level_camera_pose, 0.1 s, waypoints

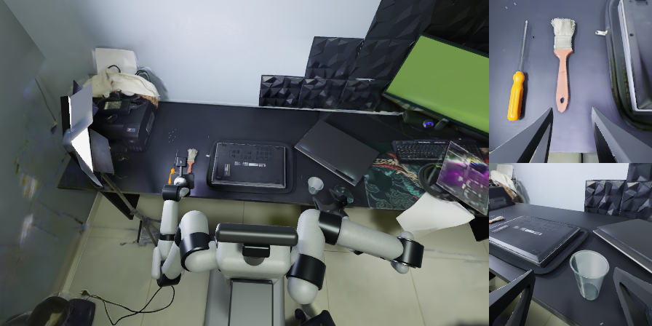R 359 1062 484, -45 10 89, 89 0 46, 85. L -256 1094 593, 4 72 70, 100 0 -5, 40. Camera 1191, 1 85 52, 100 -1 0
R590765371455510589589500546085 L436773398504572570600500495040

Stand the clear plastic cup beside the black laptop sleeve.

R590765371456510589589500545086 L436773398503571570600501495041
